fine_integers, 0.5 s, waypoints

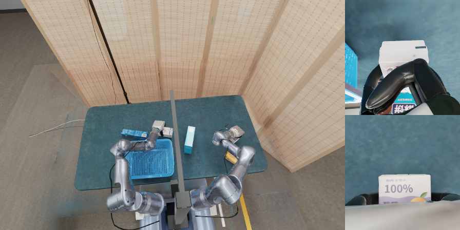R 458 -467 65, 28 21 -94, 57 -82 -1, 60, tips -22 88 125, -34 137 136, -35 78 86, -46 79 69, -62 78 62. L 528 49 71, -12 -48 -87, 97 -25 0, 61, tips 23 88 124, 39 138 134, 37 79 83, 48 81 66, 63 81 57. Camera -137 18 1277, 56 -3 -83, -7 -100 -1
45791,-46665,6549,-28506,-8839,-5106,6035,-2208,8755,12478,-3391,13743,13642,-3451,7812,8556,-4650,7874,6943,-6190,7827,6196,52803,4891,7074,21846,16949,-5798,6092,2330,8802,12356,3917,13806,13443,3727,7884,8306,4761,8085,6555,6306,8137,5696

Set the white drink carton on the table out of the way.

45776,-46865,6549,-28553,-8843,-5105,1493,-2211,8748,12486,-3391,13741,13642,-3451,7812,8556,-4648,7874,6940,-6190,7827,6196,52847,5490,7674,22083,16861,-5460,1438,2358,8731,12430,3916,13817,13443,3727,7884,8306,4761,8085,6555,6306,8137,5696
